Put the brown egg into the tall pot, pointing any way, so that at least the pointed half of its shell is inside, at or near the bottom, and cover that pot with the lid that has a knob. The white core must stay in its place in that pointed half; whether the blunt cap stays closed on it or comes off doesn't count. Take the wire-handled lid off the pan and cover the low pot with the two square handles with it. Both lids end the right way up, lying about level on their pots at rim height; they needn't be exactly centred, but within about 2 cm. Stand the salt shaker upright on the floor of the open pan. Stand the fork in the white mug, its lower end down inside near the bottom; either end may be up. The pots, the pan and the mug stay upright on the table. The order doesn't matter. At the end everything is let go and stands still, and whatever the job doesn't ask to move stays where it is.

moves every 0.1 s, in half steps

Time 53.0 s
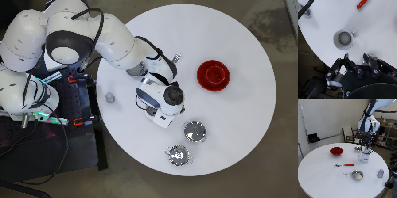C575 R522828317500600500597501524061e446680350

R397480533500522500500
R389482537500524500500
R407482530500520500500e449448500
R403482533502520500500e448448496
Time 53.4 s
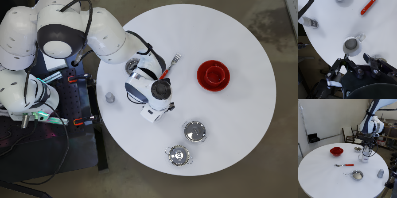C575 R511828321499600499599501513061e442676352

R399482534502522500500
R390482540502524500500
R408482536502518500500
R405484541501518498500
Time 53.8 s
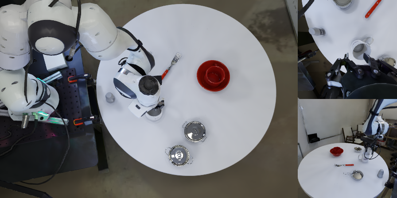C575 R500827325499600499600501503061e437672353

R401484542501520498500
R391486544501524498500
R408484536502518500500
R406484539504518499500
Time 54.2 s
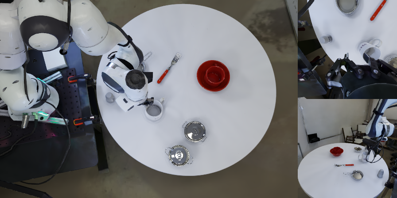C575 R489827330499600499600501492061e432668354

R404484539504520499500
R395484541504522499500
R411484533502518500500
R408486536501518498500
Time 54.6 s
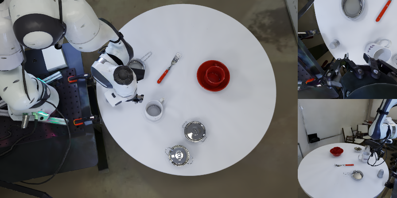C575 R478827335499600499598501482061e428665354

R404488537501520498500
R398490539501520498500
R412490529500516500500
R425496522500514500500
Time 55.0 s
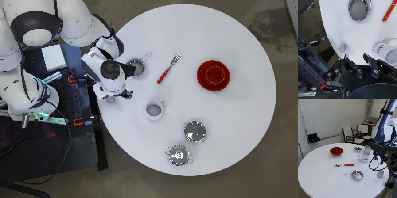C575 R467828340499600500596501472061e425664355

R438502517500514500500
R446506513500512498500
R452508507500508498500
R461508499
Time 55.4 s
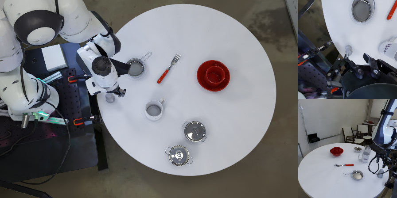C575 R460829344500600500593500464061e425664355

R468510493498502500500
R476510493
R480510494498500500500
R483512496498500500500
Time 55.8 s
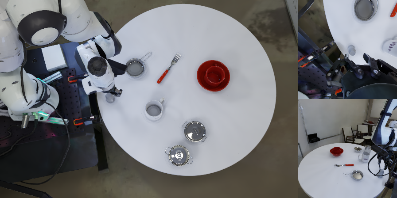C575 R456830345500600501592500461061e426665356

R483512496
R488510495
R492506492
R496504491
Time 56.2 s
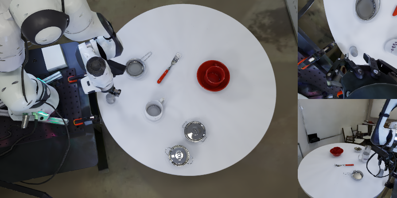C575 R455832345500600501591500459061e427666357

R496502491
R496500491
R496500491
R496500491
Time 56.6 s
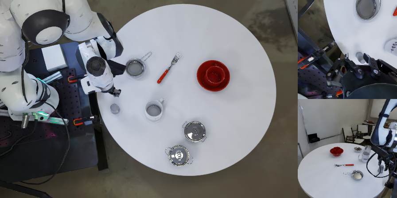C575 R455832345500600500592500461061e427666357

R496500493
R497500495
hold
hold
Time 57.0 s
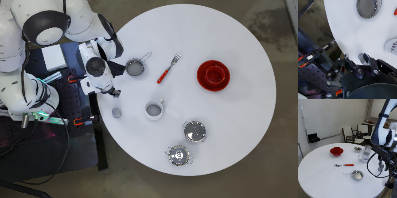C575 R454832344500600500592500462061e428666356

hold
hold
R510498473
R521498448
R526498436
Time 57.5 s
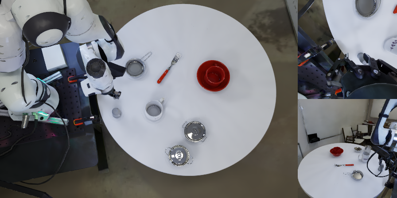C575 R455832341500600499592499461061e428666355

R531498431
R527500440
R524502453
R519502467505498503500
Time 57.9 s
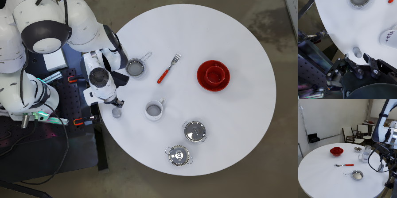C575 R459831331501600497592498461061e431666351

R516504480507498503500
R513504487507500503500
R510506491507500503500
R510506491507500503500
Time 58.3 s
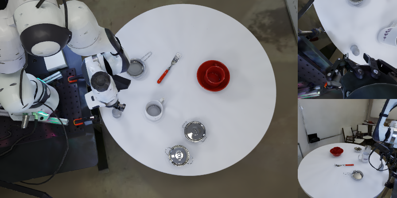C575 R461831327501600497592498460061e431666350

R512506489507498503500
R511506487507498503500
R510506489507498503500
R507506496507498503500
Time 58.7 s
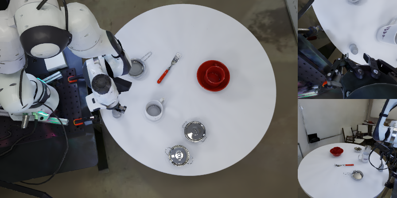C575 R462831325501600497592498460061e432666349

R506506501507498503500
R505506505507498503500
R503506505507498504500
R503506505507498504500
